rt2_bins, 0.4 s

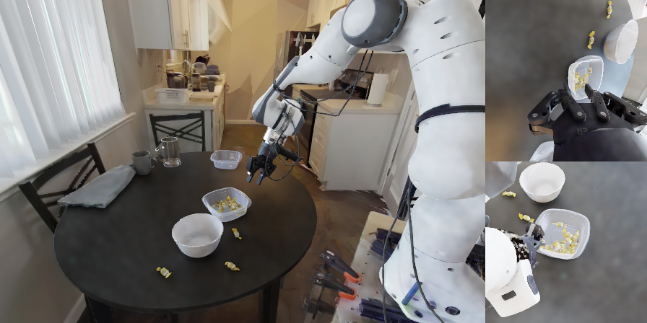R 559 -165 122, 19 42 -89, 38 80 46, 48. Camera 118 559 594, 52 -75 -42, -82 -58 2

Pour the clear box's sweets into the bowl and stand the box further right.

0 130 125 126 130 126 129 116
